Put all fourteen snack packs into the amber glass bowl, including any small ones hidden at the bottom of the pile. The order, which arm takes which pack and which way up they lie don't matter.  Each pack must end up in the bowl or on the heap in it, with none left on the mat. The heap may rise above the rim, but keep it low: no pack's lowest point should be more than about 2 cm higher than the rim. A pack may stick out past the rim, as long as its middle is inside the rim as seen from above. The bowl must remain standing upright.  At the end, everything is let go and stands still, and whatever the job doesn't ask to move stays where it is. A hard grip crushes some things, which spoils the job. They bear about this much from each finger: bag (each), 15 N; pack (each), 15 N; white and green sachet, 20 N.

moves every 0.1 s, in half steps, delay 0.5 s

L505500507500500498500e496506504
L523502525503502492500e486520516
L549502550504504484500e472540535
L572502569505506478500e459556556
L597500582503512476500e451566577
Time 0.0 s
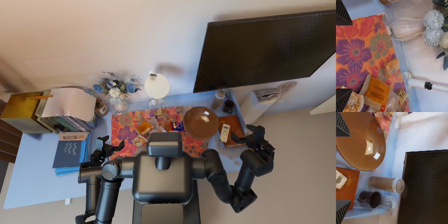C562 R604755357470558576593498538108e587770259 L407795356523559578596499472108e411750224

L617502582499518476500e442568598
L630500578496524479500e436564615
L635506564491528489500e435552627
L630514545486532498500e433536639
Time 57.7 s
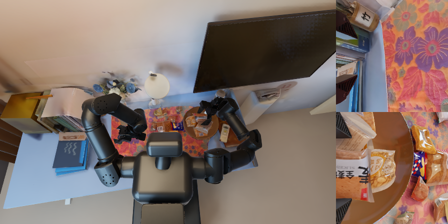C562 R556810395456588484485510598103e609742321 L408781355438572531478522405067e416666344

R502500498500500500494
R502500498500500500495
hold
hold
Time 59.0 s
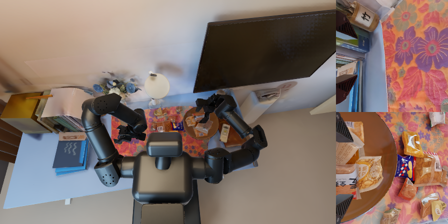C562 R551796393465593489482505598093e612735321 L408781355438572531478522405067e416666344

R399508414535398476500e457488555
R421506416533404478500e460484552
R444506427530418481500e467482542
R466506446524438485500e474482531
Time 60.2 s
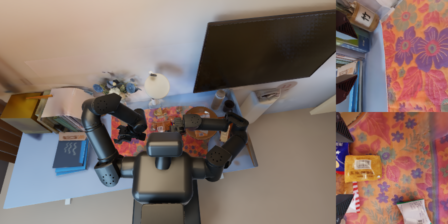C562 R508801363499598518400500492093e596733342 L408781355438572531478522405067e416666344

R502528498498500500494
R502528498498500500494e500492504
R502528498500500500494e499490506
R504526502500500500494
R502526502500500500495
R502526502
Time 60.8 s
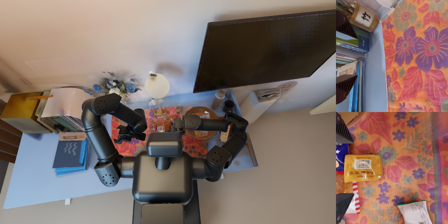C562 R508804363499598519400500492089e596733342 L408781355438572531478522405067e416666344

R500528498
R502528498
R502528498
R500530498e495500505
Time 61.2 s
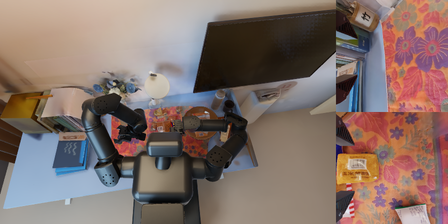C562 R508809363498598519400500491082e596733343 L408781355438572531478522405067e416666344

R500528498498500500495e493498505
R502526502500500498495
R500524504500500500494
R498526500498500500495
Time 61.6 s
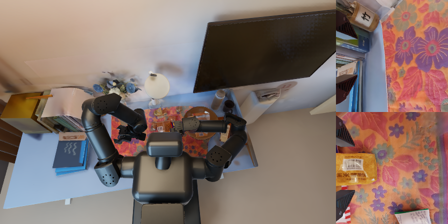C562 R509814364498598519400500491080e596734342 L408781355438572531478522405067e416666344

R500516500500500500494
R500508498500500500494
R500502498500500500494
R500500498500500500494
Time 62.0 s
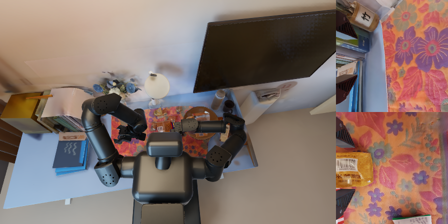C562 R509819364498598519400500491076e595735343 L408781355438572531478522405067e416666344

R500500498500500500494
R500500498498500500494
R500502498498500500494
R500500500500500500494
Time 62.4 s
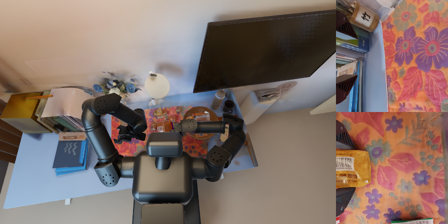C562 R509822364499598519400500491070e594736343 L408781355438572531478522405067e416666344

R500500502500500500494
R500500500500500500494
R500500500500500500494
R500500500500500500494
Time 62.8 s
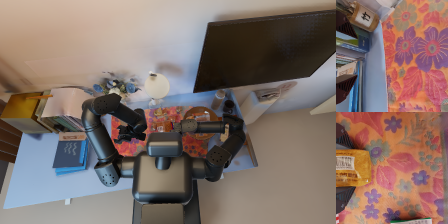C562 R509822364499598518400500491064e594736343 L408781355438572531478522405067e416666344

R500500500500500500494
R500500500500500500495
R500500500500500500507
R500488500
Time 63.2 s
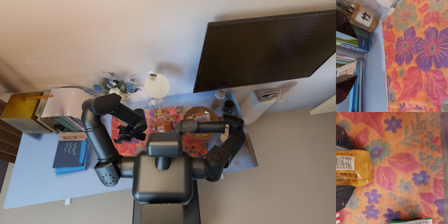C562 R509822364499598519400500491059e594736343 L408781355438572531478522405067e416666344

R500478500
R498454502
R500438502
R517414508509512507500
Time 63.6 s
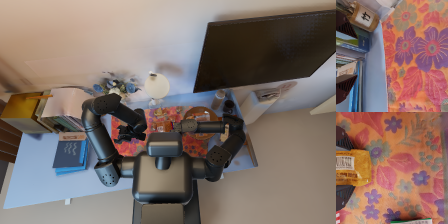C562 R509822364499598519400500491058e594736343 L408781355438572531478522405067e416666344

R539400509517524512500
R552394506521530512500
R550394504521530512500
R528436501511516507500
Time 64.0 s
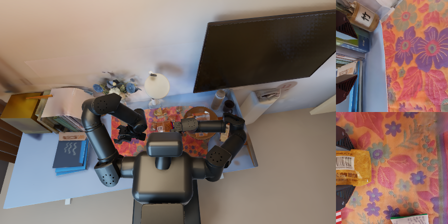C562 R509817363499598518400501491058e596734342 L408781355438572531478522405067e416666344

R510478501504504502500
hold
hold
hold
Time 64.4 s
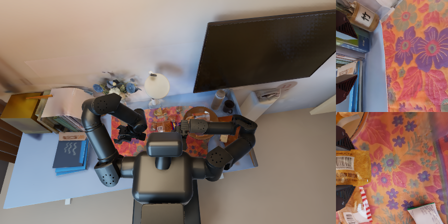C562 R517797364496596528400494508058e606728335 L408781355438572531478522405067e416666344

hold
R524504519500516500500e510500487
R584520556502550502500e529500457
R642534581502576500500e542498430
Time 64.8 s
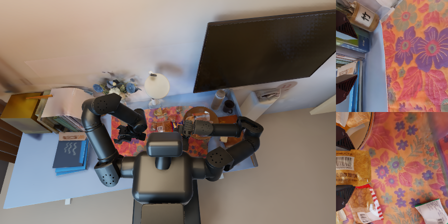C562 R519792365496595532401491512058e610725330 L408781355438572531478522405067e416666344

R636532560500566498500e535496440
R570518524500532500500e518498470
R518506504500508500500
hold
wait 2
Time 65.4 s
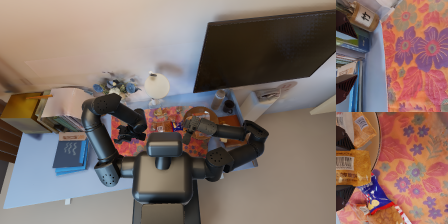C562 R537796376506594533411490545058e615725323 L408781355438572531478522405067e416666344

R500512500
R500522500
R500528498
R500528496
R500530496
R500530496
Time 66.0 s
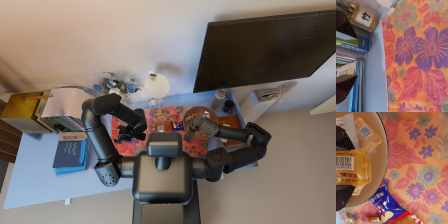C562 R542797378509594532416490553058e616725320 L408781355438572531478522405067e416666344

R502530498
R502528498
R500528498
R500530496
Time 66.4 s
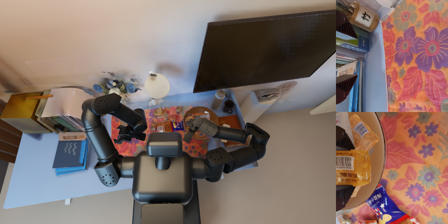C562 R542802378509594533416490553058e616726320 L408781355438572531478522405067e416666344

R503520494498500500514
R505510495498500500513
R502498498500500500510
R500492498
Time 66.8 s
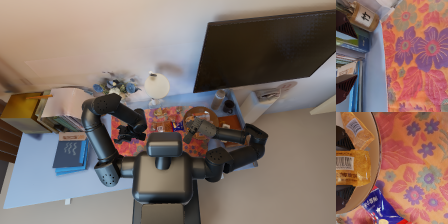C562 R542807378509594533416490553058e615728320 L408781355438572531478522405067e416666344

R500456498
R500424500
R471412507499512506536
R445416508497522512536
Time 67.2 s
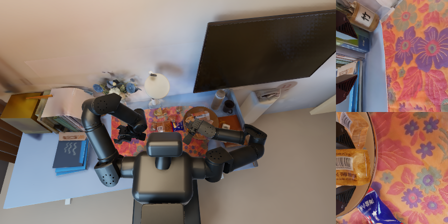C562 R542810378509594533416490553068e615728320 L408781355438572531478522405067e416666344

R451450504499512510529
R479480504502502504513
hold
hold
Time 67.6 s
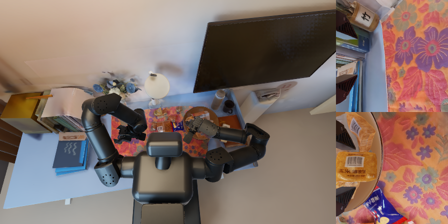C562 R542801377510595531417491555073e616726321 L408781355438572531478522405067e416666344

hold
hold
R492504503498502504500e495504505
R470514513495510511500e484514520
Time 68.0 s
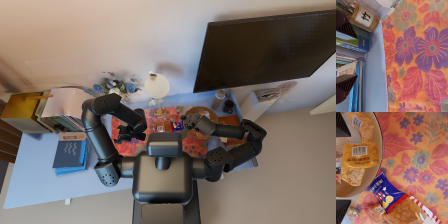C562 R536792378507595529422487561107e612727326 L408781355438572531478522405067e416666344

R441526525490522521500e463528540
R414536530485530528500e445542554
R395544534480538532500e429552558
R386550529476544533500e415560558
R383554521472548529500e405562551
R390556507471548523500e400560543
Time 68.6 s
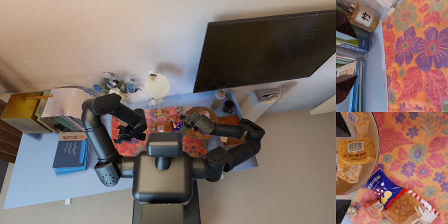C562 R531794379503596526426485566107e610729329 L408781355438572531478522405067e416666344

R400556494472544517500e404554531
R419550483475536511500e415544520
R440538479479528506500e434534510
R464524484486518502500e459520505
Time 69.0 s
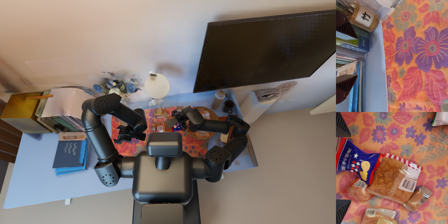C562 R511803385487598513452482586107e596738340 L408781355438572531478522405067e416666344

R485510494494506501500e484508502
hold
hold
hold
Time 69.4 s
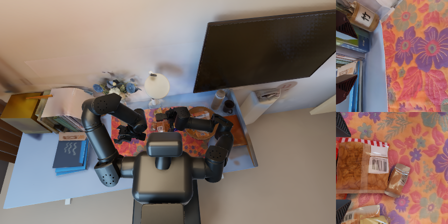C562 R493813384478598500481496598107e578748346 L408781355438572531478522405067e416666344

hold
hold
hold
R500510500
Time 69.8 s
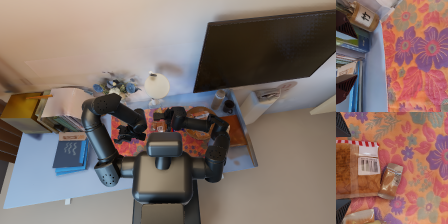C562 R489815382477597497486500599107e574750347 L408781355438572531478522405067e416666344

R498520500
R498526500
R496526500
R496526500500500500495
R494526497500500500495
R495526495500500500495
R495526495498500500494
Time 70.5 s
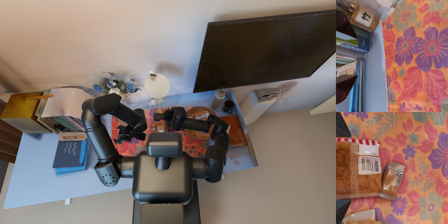C562 R489817383477597497486500599107e574751346 L408781355438572531478522405067e416666344

R498518498498500500494
R498508498500500500494
R498500498500500500494
R498500498500500500494
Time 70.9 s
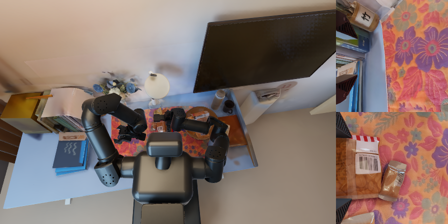C562 R489822383477597497486499599103e573753345 L408781355438572531478522405067e416666344

R498500498500500500494
R498500500500500500494
R498500500500500500494
R498500500500500500494
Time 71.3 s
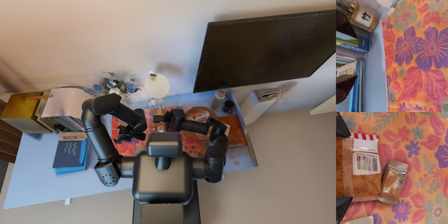C562 R489825383477597497487500599096e572755344 L408781355438572531478522405067e416666344

R500500500500500500494
R500500500500500500495
R500500500500500500507
R500490498
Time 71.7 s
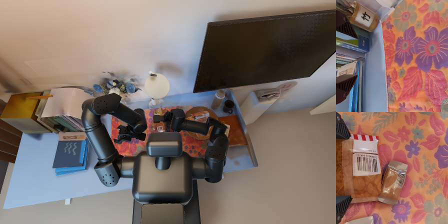C562 R488825383477597497487500599090e572755344 L408781355438572531478522405067e416666344

R500478498
R500454500
R502438504
R527422509502498504500
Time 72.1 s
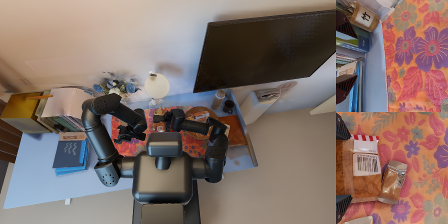C562 R488825383477597497487500599088e572754344 L408781355438572531478522405067e416666344

R557414511501498506500
R575412515503500506500
R571412512503500506500
R543446511
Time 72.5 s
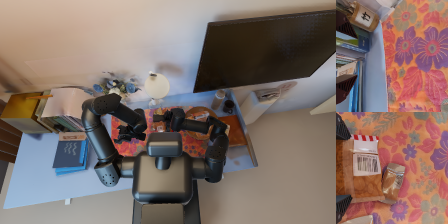C562 R488819382478597496487501599088e573752345 L408781355438572531478522405067e416666344

R515478510
hold
hold
R549500508499506490500e521484494
